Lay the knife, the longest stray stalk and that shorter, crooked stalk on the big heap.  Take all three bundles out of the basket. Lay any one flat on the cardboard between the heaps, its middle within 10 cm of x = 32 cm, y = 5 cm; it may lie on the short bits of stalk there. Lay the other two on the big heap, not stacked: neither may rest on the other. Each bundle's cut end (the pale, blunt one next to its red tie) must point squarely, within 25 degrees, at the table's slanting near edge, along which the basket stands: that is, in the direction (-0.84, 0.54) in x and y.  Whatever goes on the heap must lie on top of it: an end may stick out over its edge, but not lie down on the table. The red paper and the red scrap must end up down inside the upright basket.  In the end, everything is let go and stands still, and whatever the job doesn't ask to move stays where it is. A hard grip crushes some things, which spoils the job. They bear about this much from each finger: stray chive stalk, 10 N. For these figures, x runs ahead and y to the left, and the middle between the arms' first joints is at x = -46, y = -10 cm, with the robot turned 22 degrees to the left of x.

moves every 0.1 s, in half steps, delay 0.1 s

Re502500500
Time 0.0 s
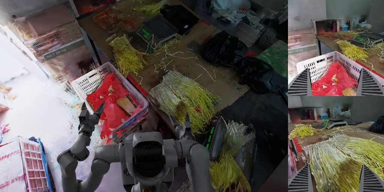C563 R562773351493537593600502507119e548703198 L415726355496537593600499504119e407742218

R498498498500494496500e508498498
R496496494501488490500e516496497
R494494492501482486500e524492495
R491494485501478482500e532490496
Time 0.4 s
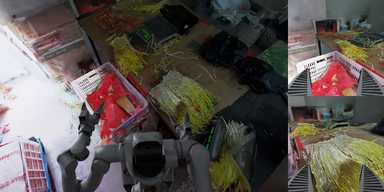C563 R561772351490537592599497512119e550702198 L415726355496537593600499504119e407742218

R487494481501472480500e538486496
R483494477501466476500e546486497
R480494473500460472500e552482497
R474496464500454470500e558478499
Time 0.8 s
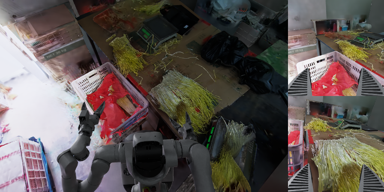C563 R559770347477539589593481533119e558700197 L415726355496537593600499504119e407742218

R470500456498452470500e562474504
R471502448496448468500e566468506
R471506438494444466500e570466510
R476510431492440463500e571464516
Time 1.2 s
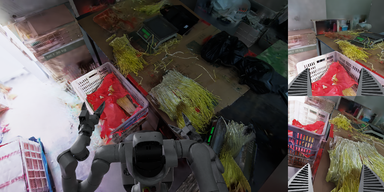C563 R554770339457548576569463562119e571695198 L415726355496537593600499504119e407742218

R482512423492438463500e571462520
R491512417490438463500e569460524
R505512412488438461500e566456530
R517512413488438461500e566456534
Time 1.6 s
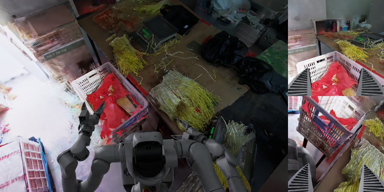C563 R552772323445567551524454586119e585688202 L415726355496537593600499504119e407742218

R531510416486438461500e564458538
R545506420486438459500e560458541
R554500427488442459500e552458541
R564494436488444461500e544460541
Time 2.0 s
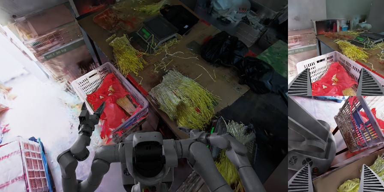C563 R560774307453586521472463588119e597680209 L415726355496537593600499504119e407742218

R571488448488448461500e542464542
R572482462490452463500e538466542
R570478472492456465500e530468538
R567476482494460470500e524472535
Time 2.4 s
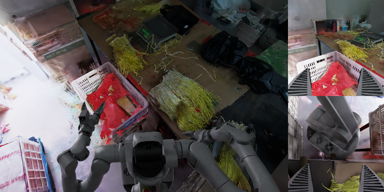C563 R575771298475597501434482573119e605673217 L415726355496537593600499504119e407742218

R561474489495466474500e520476531
R552476495495472476500e516480527
R542478498497478480500e513484523
R530484500499484488500e509488517
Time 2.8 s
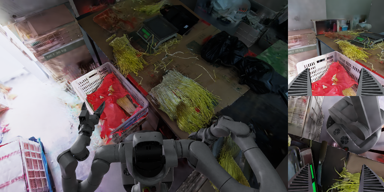C563 R587766297495600495418498557119e609668223 L415726355496537593600499504119e407742218

R518490499498490492500e505494510
R510494501498496496500e504496506
hold
hold
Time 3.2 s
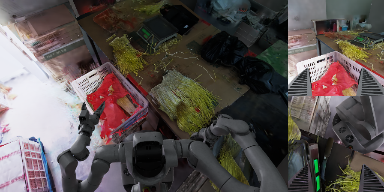C563 R590764297499600494415503552119e610667225 L415726355496537593600499504119e407742218

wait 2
R502502492498508498494
R503504486498516496494
R503506480496520496488
R503508480496520496488
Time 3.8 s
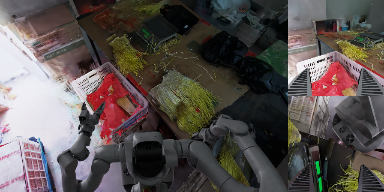C563 R591765295501600493418505557110e608666224 L415726355496537593600499504119e407742218

R505518476496522496488
R505528474496522496488
R511548483498514496488
R513566491498506500488
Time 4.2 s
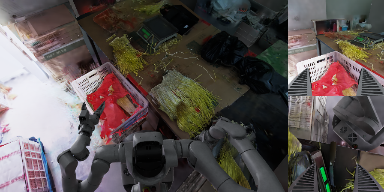C563 R592769291503600490427508568089e605665221 L415726355496537593600499504119e407742218

R500500500500500500488
R500500500500500500488
R494494504500500502488
R498496502500500500488
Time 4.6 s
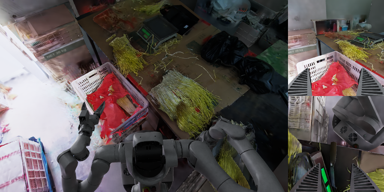C563 R592769291502600490428508569069e605665221 L415726355496537593600499504119e407742218

R500500498500500500488
R500500498500500500488
R500500500500500500491
hold
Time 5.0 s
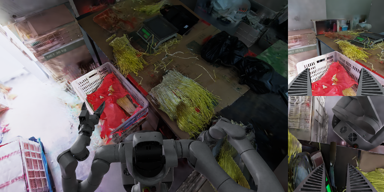C563 R592769291502600490428508569049e605665221 L415726355496537593600499504119e407742218

hold
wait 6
R500514498
R500526498
R502540498
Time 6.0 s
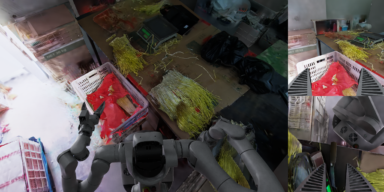C563 R592770291503599490428509568047e605665221 L415726355496537593600499504119e407742218

R506546498
R510552499
R512556499e522546501
R508534500e516540499
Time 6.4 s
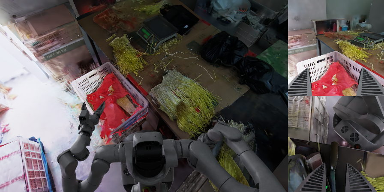C563 R593780289502599490427509568047e608670221 L415726355496537593600499504119e407742218

R510530505
R512536501
R512532501
R510528503
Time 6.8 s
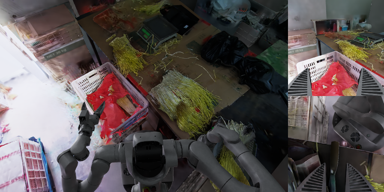C563 R595788289502599490427508568046e610676221 L415726355496537593600499504119e407742218

R508526502e510528503
R506522502e508528500
R506516504
R506512504
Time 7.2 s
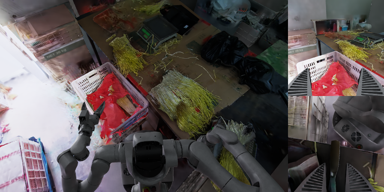C563 R595791289502599490427508568046e611680221 L415726355496537593600499504119e407742218

R504512502
R504512502
R504512502
R504512502
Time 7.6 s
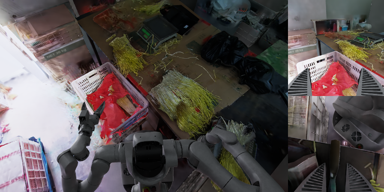C563 R596793289502599490427509568046e612681221 L415726355496537593600499504119e407742218

R502510502
R502506502500502498494
R502502502500502498494
R500502500500502500488
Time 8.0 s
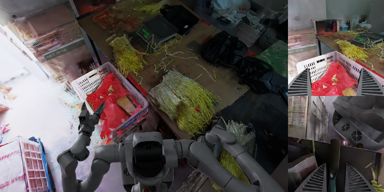C563 R596795289503599490428509568042e612682222 L415726355496537593600499504119e407742218

R502502500500502500488
R502502500500502500488
R502500500500502500488
R500500500500500500488
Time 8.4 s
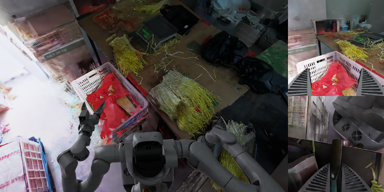C563 R596795289503599490428509569023e612682222 L415726355496537593600499504119e407742218

R500500500500500500489
R500500500500500500494
R500500500500500500494
R500500500500500500494
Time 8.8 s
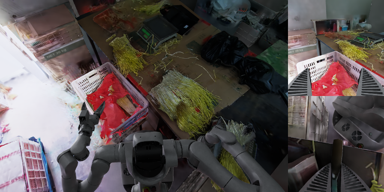C563 R596795289503599490428509569020e612681222 L415726355496537593600499504119e407742218

R500500500500500500504
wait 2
R496462502
R492426504
R492410498
R494408496
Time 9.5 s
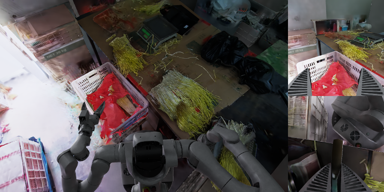C563 R595785291502600491429508569021e611678221 L415726355496537593600499504119e407742218

R498446494
R502484494e492478500
Re498486504
hold
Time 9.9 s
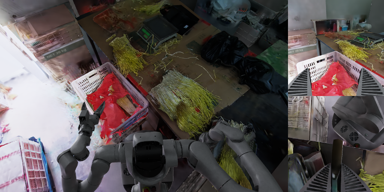C563 R594776290502599490429508569021e608673220 L415726355496537593600499504119e407742218

hold
hold
hold
hold
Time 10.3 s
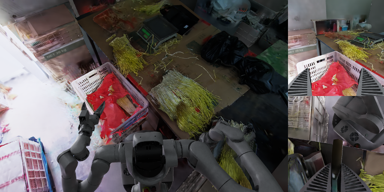C563 R594776290502599490428509569021e608672220 L415726355496537593600499504119e407742218

R503500510e508502506
R508502539506500502500e523514519
R514504577512502505500e542530534
R518506615518502509500e559546553
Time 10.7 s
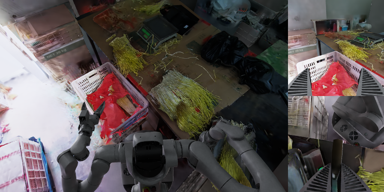C563 R596776295502600492428507569021e611674223 L415726355496537593600499504119e407742218

R514508643521500511500e568558574
R505508661521500513500e567564588
R492504668521502515500e562566602
R482502667519502515500e550564607
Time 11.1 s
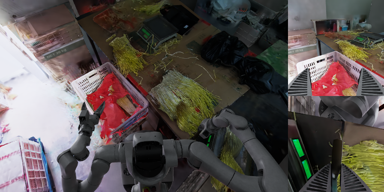C563 R599777323495600506428492569021e623684237 L415726355496537593600499504119e407742218

R475500657517502513500e538558604
R470500637515500511500e525548594
R470500604512500509500e514536575
R478500565506500506500e507524548
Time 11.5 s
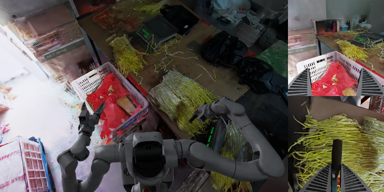C563 R595777351488598517430479568021e630694255 L415726355496537593600499504119e407742218

R488500527e503512522
R496502508
hold
hold
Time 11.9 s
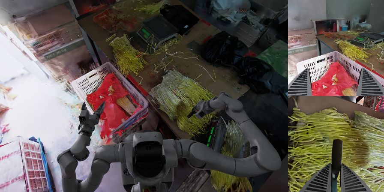C563 R593776357486597519430476567021e631696261 L415726355496537593600499504119e407742218

hold
hold
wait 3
R500518498
R500536498
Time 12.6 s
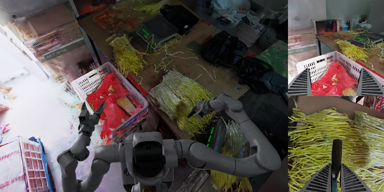C563 R593777357486597519430476568021e631696261 L415726355496537593600499504119e407742218

R500542500
R498542500
R498526500500500500522
R500510500500500500522
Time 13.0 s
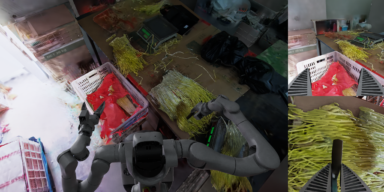C563 R593785357485597519430476568024e631697261 L415726355496537593600499504119e407742218

R500502500500500500515
hold
hold
hold
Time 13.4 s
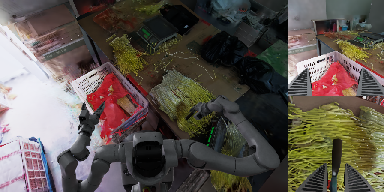C563 R593785357485597519431476568041e631697260 L415726355496537593600499504119e407742218

hold
R500476500506500500500
R500450500512502501500
R500432504516502501500
R500430504516502501500
R500456502510502501500
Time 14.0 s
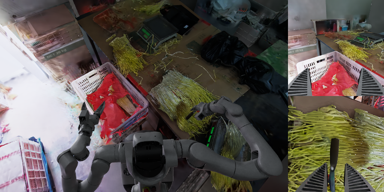C563 R593777357485595526432471567041e630696255 L415726355496537593600499504119e407742218

R500482500
R498494502
R498494502
R496494502
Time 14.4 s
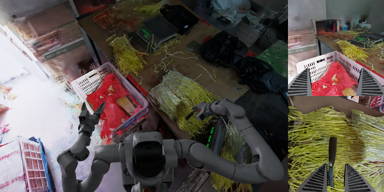C563 R594774357486595529432470567041e629695252 L415726355496537593600499504119e407742218

R496494502
R498496502
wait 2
R502498506500502502500e502504504
R505498520502508506500e502516506
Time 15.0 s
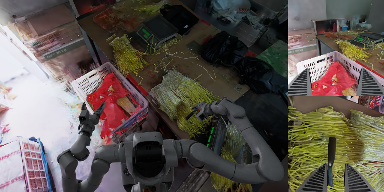C563 R593773357485595529432469567041e629696252 L415726355496537593600499504119e407742218

R514498539503520512500e501530510
R521498555505530520500e501546512
R530498572507536526500e501556520
R535496586506542530500e500564528
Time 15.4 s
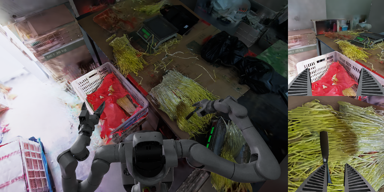C563 R596773365480592533447461575041e629702254 L415726355496537593600499504119e407742218

R541496596504546534500e500566540
R546496601504546534500e497564548
R550498601502546534500e497560554
R552498599500546532500e497552560
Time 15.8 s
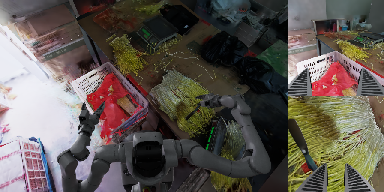C563 R604775381470586542483452586041e629714261 L415726355496537593600499504119e407742218

R555498595498544530500e496542566
R555496589496540528500e494532566
R557494581495538526500e496524566
R558490571495536522500e497514560
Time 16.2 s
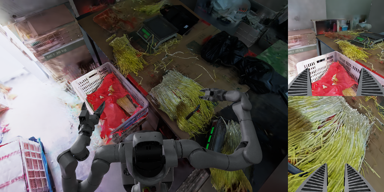C563 R614777398466580549520456587041e628722273 L415726355496537593600499504119e407742218

R555486559497530518500e497508550
R548488545497524514500e498502540
R538490532497518510500e498500530
R523494519498512504500e499498518
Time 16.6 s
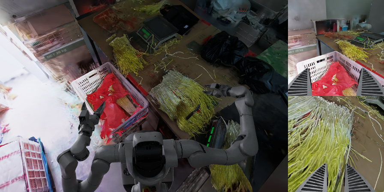C563 R624776408466578553541462583041e627724282 L415726355496537593600499504119e407742218

R510498509498506502500e500500508
R502504500
R502506498
R502508496
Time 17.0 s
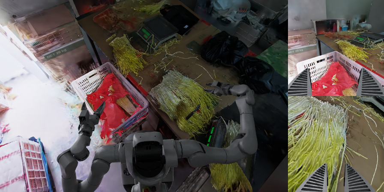C563 R626775410467577554545463581041e627724284 L415726355496537593600499504119e407742218

R500508496
R500508496
R500506496
R500504498
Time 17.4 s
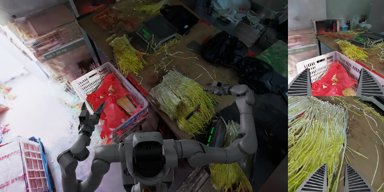C563 R626775410467577554545463581041e627724284 L415726355496537593600499504119e407742218

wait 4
R502500502e500502500
R507500510502506504500e498506504
R515498525503514510500e497510510
R524500539505520514500e495514518
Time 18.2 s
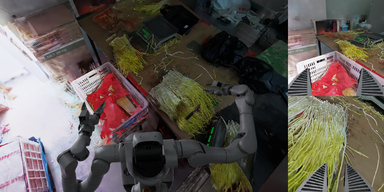C563 R626777411466577554548464580041e627725285 L415726355496537593600499504119e407742218

R531496552507524518500e493516526
R537490562507528520500e492518534
R542490569507532522500e490516539
R546484575507536522500e490514543
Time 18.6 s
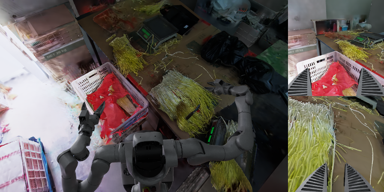C563 R632780419467572561565471570041e626728289 L415726355496537593600499504119e407742218

R550486575507536522500e489512547
R548486573507536522500e487508551
R550486571505534522500e487504553
R546486565503532522500e487498555
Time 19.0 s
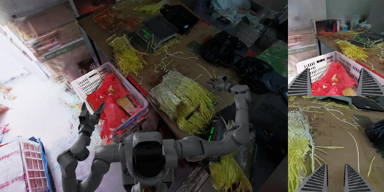C563 R641783431472567569584482551041e623731298 L415726355496537593600499504119e407742218

R548474565503532518500e489492555
R545476557501530516500e489488549
R539476548501526514500e492486544
R536472542501522510500e492486538
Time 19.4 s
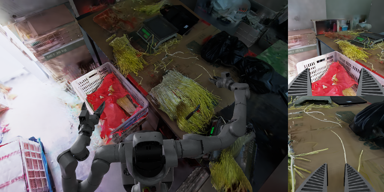C563 R649784441479565573595494532041e621730307 L415726355496537593600499504119e407742218

R530474532502518508500e494486530
R521478523502514506500e495490522
R513486515502508504500e497494512
R504494508e498496506
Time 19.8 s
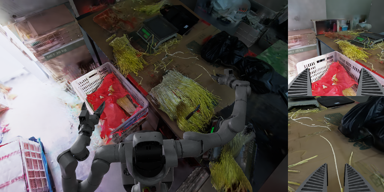C563 R654782445484565575598499521041e620728313 L415726355496537593600499504119e407742218

R504492506
R502490506
R500494504
R500496502
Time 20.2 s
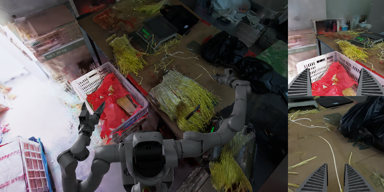C563 R655782446484565575598500520041e620727314 L415726355496537593600499504119e407742218

R500496502
hold
hold
R497518516500500498485
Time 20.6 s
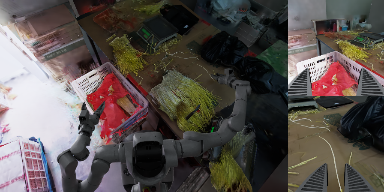C563 R655781446484564575598500520041e619728314 L415726355496537593600499504119e407742218

R493534526500500498485
R488538529500500502493
R493520520
R491512518
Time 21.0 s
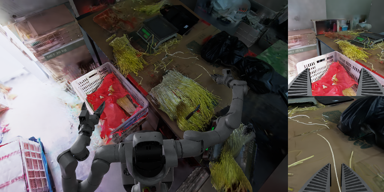C563 R654787449485565575598500520025e616730319 L415726355496537593600499504119e407742218

R495516516
R493520514
R493512514
R495512510
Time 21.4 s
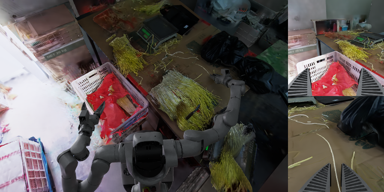C563 R653790452485564575598500520025e613731323 L415726355496537593600499504119e407742218

R495510510
R496506506
R496504502
R500506500
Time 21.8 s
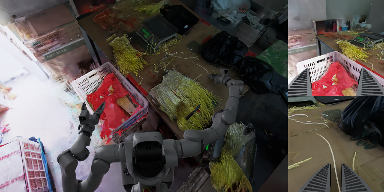C563 R653792454485564575598500520025e612731325 L415726355496537593600499504119e407742218

R500508500
R498508500
R498508500
R498510498
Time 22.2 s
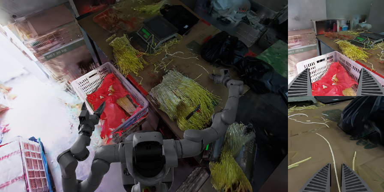C563 R653793454485564575598500520025e611731326 L415726355496537593600499504119e407742218

R500508498
R500506498
R498504500
hold
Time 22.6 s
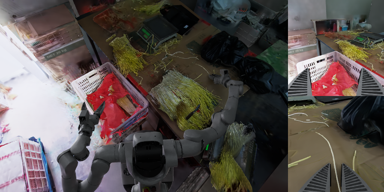C563 R653794454485564575598500520025e611731326 L415726355496537593600499504119e407742218

hold
hold
hold
hold
hold
R500502500
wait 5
R502502498
R500504500
R500504500
R500504500
